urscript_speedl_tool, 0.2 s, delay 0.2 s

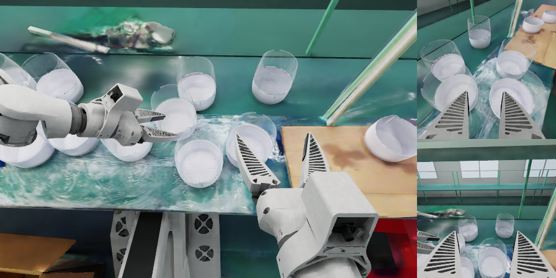R 114 333 172, -1 35 94, 100 2 1, 119. L -126 527 316, 56 74 37, 55 1 -84, 71. Base. Camera 747, -1 89 46, 100 1 0

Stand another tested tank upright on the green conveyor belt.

speedl(in_tool([0.000, 0.000, 0.000, 0.00, 0.00, 0.00]), a=5) # right
rq_move(3) # right
speedl(in_tool([0.021, 0.030, 0.016, 0.01, 0.01, 0.01]), a=5) # left
rq_move(102) # left
set_base([0.000, 0.000, 0.00])
